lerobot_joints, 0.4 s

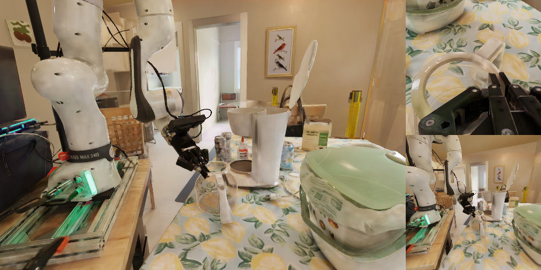R joints -3 13 22 -163 -101 118 -6, 347 -56 139, 46 -71 -54, -83 -55 2, 7. Camera 276 -625 426, 11 96 -27, 99 -13 -5
{"j1.pos": -3.0, "j2.pos": 12.6, "j3.pos": 22.2, "j4.pos": -163.4, "j5.pos": -101.3, "j6.pos": 118.3, "j7.pos": -6.4, "grip.pos": 8}

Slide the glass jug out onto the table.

{"j1.pos": -3.0, "j2.pos": 15.4, "j3.pos": 21.9, "j4.pos": -161.9, "j5.pos": -102.4, "j6.pos": 116.3, "j7.pos": -4.2, "grip.pos": 41}
